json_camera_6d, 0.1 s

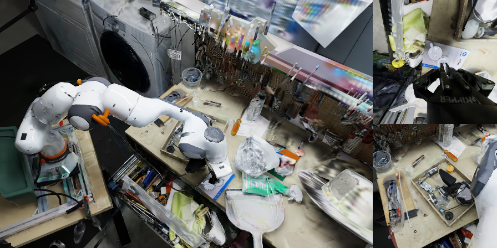R 140 245 1259, 13 61 78, 44 -74 51, 11. Camera 1227, 0 -57 -82
{"arm": {"position": [0.140, 0.245, 1.259], "rotation": [-0.890, -0.274, 0.365, 0.438, -0.740, 0.511], "gripper": 0.011}}

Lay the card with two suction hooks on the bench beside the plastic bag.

{"arm": {"position": [0.140, 0.246, 1.259], "rotation": [-0.890, -0.273, 0.364, 0.437, -0.739, 0.513], "gripper": 0.030}}
